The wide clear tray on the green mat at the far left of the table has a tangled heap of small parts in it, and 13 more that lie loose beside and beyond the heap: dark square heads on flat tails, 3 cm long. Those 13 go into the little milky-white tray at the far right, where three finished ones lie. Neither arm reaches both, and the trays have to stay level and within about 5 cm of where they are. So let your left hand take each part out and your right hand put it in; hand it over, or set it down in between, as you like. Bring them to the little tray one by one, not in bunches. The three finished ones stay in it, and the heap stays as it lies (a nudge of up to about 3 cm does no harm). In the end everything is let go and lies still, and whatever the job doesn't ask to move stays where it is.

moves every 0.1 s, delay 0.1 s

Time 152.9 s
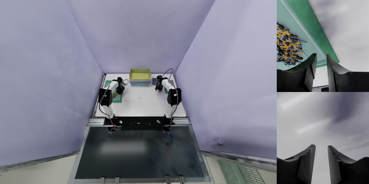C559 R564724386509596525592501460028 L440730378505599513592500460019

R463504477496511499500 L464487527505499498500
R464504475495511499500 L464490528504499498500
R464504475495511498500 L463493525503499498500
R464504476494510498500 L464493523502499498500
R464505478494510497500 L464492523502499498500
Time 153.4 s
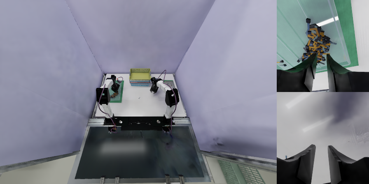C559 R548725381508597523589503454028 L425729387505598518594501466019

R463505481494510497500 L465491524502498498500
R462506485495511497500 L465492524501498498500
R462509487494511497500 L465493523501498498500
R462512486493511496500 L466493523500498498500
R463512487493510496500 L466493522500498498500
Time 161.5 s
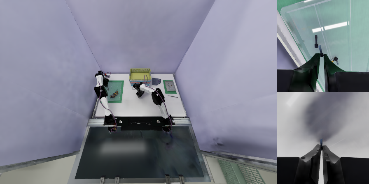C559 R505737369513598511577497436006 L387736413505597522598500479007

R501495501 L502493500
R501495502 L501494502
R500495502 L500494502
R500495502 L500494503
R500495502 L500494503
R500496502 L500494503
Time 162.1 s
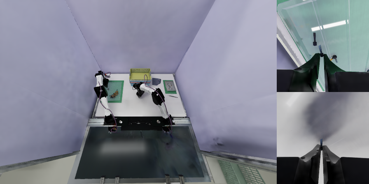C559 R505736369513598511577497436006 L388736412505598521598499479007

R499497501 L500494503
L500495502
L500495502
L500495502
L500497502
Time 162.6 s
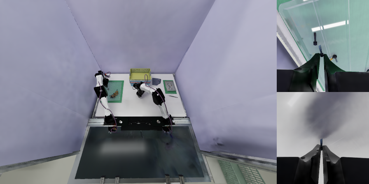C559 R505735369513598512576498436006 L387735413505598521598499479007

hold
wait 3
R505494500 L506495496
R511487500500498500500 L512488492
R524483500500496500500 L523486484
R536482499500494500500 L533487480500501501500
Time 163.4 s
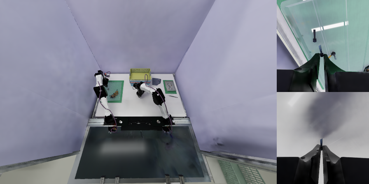C559 R505733370512598513577499436006 L388732411505597523598499480007

R546487497499492498500 L540494478
R547493499499491498500 L541500480500502501500
R544499500499489498500 L539505480
R543502501499489498500 L536508479499501501500
R543503503499488499500 L537509478
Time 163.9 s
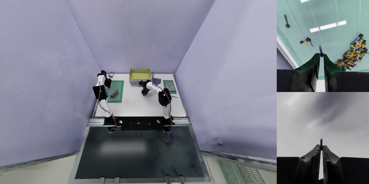C559 R522726370512598514580499440006 L403725402507597523597499477007

R542502505500488499500 L537508478
R542502507500488500500 L538508478499500503500
R541503507500488500500 L538509478
R540504508499488500500 L537510478499500503500
R539505507499487500500 L537511478
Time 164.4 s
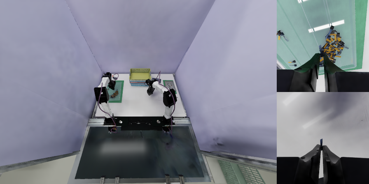C559 R539724373511598516586499448006 L419724394508597524597499475007

R538505509499487500500 L537512477498499502500
R538505509499487501500 L537512477498499502500
R536504511499487501500 L537512477498499503500
R536505512499487501500 L537512477498499503500
R535505513499487501500 L537512479498499503500
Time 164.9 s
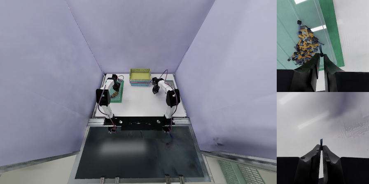C559 R556723377511598517590498456006 L436724386509597525596498473007

R535505516500487501500 L537513479497498503500
R533504519500487502500 L537514480497498503500
R532503524501486502500 L537514479497498504500
R531504528501486502500 L537514480497498504500
R531509528499486502500 L537513481497498504500
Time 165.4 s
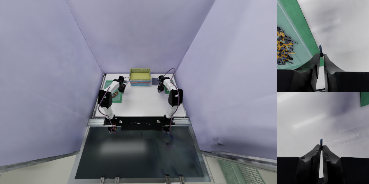C559 R572721383509598520594499465006 L453724380510596524596497471007

R531514526497487502500 L536513483498498504500
R531515525497487502500 L536513484498497504500
R531514523497487502500 L537513486498497504500
R530514523497487502500 L538513488498497504500
R530514524497487502500 L538514491498498505500
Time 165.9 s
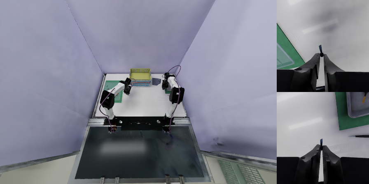C559 R587720393507597523597499475006 L470723373511596524595497469007

R529516524496487502500 L538517492498498505500
R529517524496487502500 L537521491496498507500
R528518523495488503500 L536523490496498507500
R525519521495488503500 L534522492496498507500
R522520519495489504500 L531522492496498507500
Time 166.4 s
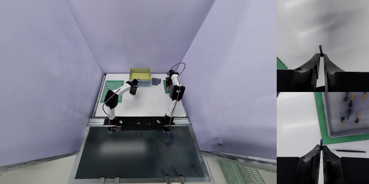C559 R600719404506596526599497485006 L488723371513596526595495468007

R517522514495490504500 L525523494496498508500
R513523512495491504500 L520524495496498508500
R509523509495492504500 L514526494497498509500
R507523508495493504500 L510527494497498509500
R505524506495494504500 L507527495497498509500
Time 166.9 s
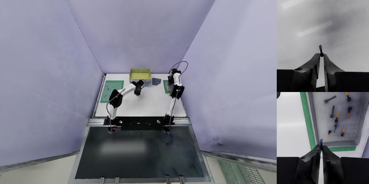C559 R609721411505597526600497493006 L501724370514596525595495468007

R504525505496495504500 L505526496497499508500
R503525503496495505500 L502527497497499508500
R502525503496496505500 L500527496497499508500
R501525505497496504500 L499527497498499508500
R500526504497497504500 L499528497498500508500
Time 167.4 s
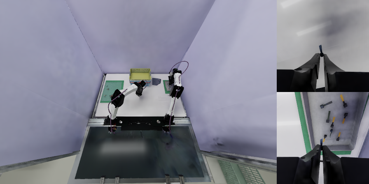C559 R612722413504597525600497497006 L505726369513596524595495469007

R498528502496497504500 L498529497498500508500
R498528502497497504500 L498530498499500507500
R498527503497498504500 L497528499499500507500
R498525503497498504500 L497525500499500507500
R498525502498498504500 L495525499499500507500
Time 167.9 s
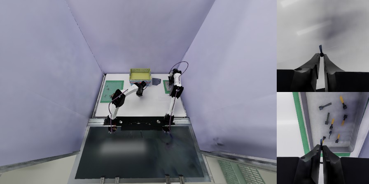C559 R613724413503597524600497498006 L506728369513596523595495469007

R498524503498498504500 L495525499499500507500
R498522502498498504500 L495524499499500507500
R498519503499498504500 L495524499499500507500
R498518503499499504500 L495522498499500507500
R498516502498499503500 L496515498499500505500
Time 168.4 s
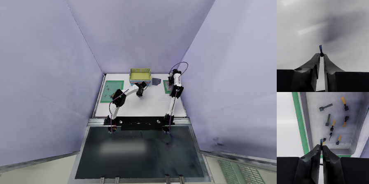C559 R613727414501597524600499499006 L506732369509597523595498469006

R498512500 L497506499
R498505499 L498501499
R499497500 L498500499
R500492501
R500492501 L499500499
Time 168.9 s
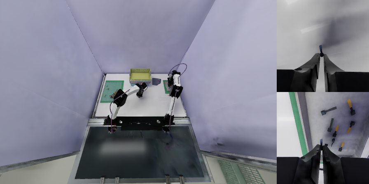C559 R612732414499598521600501500006 L505734369506597523595501469006

R500492501 L499500498
R500493501
R499495499
R499496498
R499497498
R500497499
R500497499
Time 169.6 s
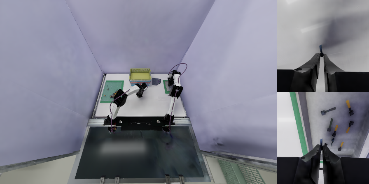C559 R612731414499598522600501500006 L505735368506597523595501469006

R500497499
R500497500
R500497501
R502504500 L500504500
R504511500 L500509500
R504514500 L500511500
R504512503 L502512501
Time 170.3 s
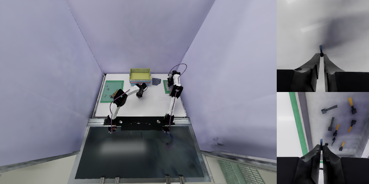C559 R612733413498598520600502500006 L504736368505597522595502469006

R505507506504500499500 L503510503
R505503506504500498500 L504509503
R505500506504500499500 L503509503
R505499506504500499500 L503509503
R504499505503500499511 L502508502500500499514
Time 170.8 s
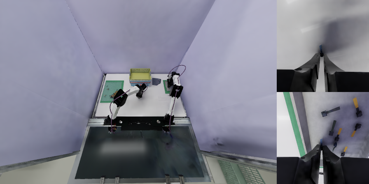C559 R612737413498598519600502500006 L504738368506597522595502469006

R504499503503500499511 L502507502500500499513
R504498502502500499509 L502507502500500499510
R504498502 L502506502
R504497503 L502505502
R504497503 L502505501
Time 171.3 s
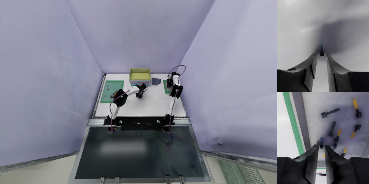C559 R612738413498598520600502500016 L505739368506597523595501469019

R504488503 L501494500
R504479502503501499500 L500484500
R500465499503501499500 L491473501
R495456495503501499500 L482463503
R485460485500502500500 L470462505502499499500
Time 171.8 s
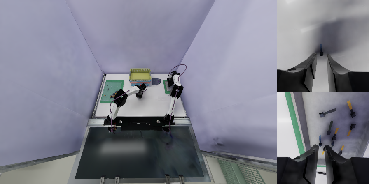C559 R613733414499597523600501500016 L504739367506598521595501469019

R475469476498504500500 L460461508503499498500
R466484469496504501505 L453464508504499498500
R461497467495505501505 L452472507503500498500
R462504473498505500505 L454480507503501499500
R465507478499506500500 L456484508503502499500
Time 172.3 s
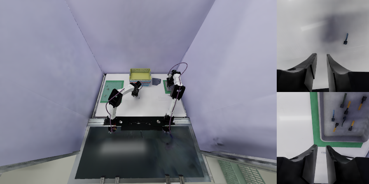C559 R603722403499598521600502499020 L489731370505598522597501474019

R466506480501507499500 L458484511504502498500
R466504482501507499500 L458483513505502497500
R465505481501508499500 L458483515506502497500
R464505481501508499500 L458484515506502498500
R464507480500508499506 L459485516506503498500
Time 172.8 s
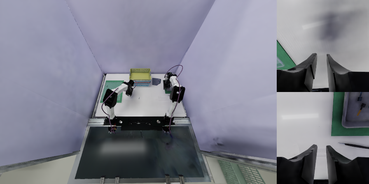C559 R590722393500598520600501494021 L470730373503598522597502477019

R464507480500508499506 L459486516505503498500
R464507481499508499506 L459487516505503498500
R463508480499508499500 L458487517505503498500
R463508480499508499500 L459487517506503498500
R463509479499508499500 L460486518506503499500
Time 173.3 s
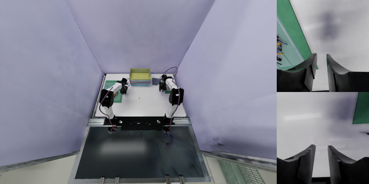C559 R575722384501598520599501490028 L453730378504597523598501480019

R463508481499508499500 L460486519506503499500
R462509482498509499500 L461486521506504499500
R462509484498509499500 L461486524506504499500
R461510483498509499500 L461486528506503499500
R461510484497509499500 L462486531506503499500
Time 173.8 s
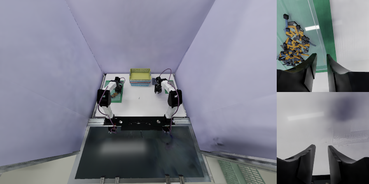C559 R560723377502598520599501486028 L437729383504597525598501482019

R461510485498509498500 L462490530504503499500
R461510487498509498500 L462492527503503499500
R461510488497509498500 L462492526502503499500
R461511490497510498500 L463491525502503499500
R461512492496510497500 L463491524502503499500
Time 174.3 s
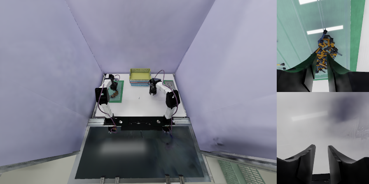C559 R543723372501598520598503481028 L421729394504596529599501484019

R459513495496510496500 L463491524502503499500
R459517495494509496500 L463491523501503499500
R461518495494509495500 L463492524501502499500
R462517495494509495500 L464492523
R466517497495509495500 L466493521501502499500
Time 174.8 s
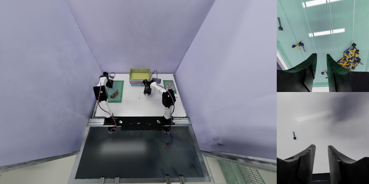C559 R526723371500598520597505476028 L405729405503595532599501486019

R468517497495508495500 L468492520
R475518498495508494500 L473493517
R479519498495507494500 L477493515
R484520498495506493500 L482495510499502498500
R487521497495505493500 L485496506
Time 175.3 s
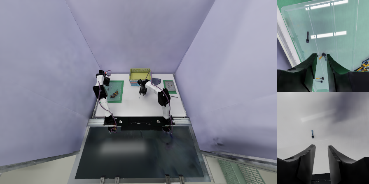C559 R513724373500598520595506471028 L393729414503594533599502487019

R490521497495504493500 L488496504
R493523496495504493500 L490496503
R495523496495504493500 L492497503
R496523497496503493500 L493497502501502499500
R497524497496503494500 L494498501
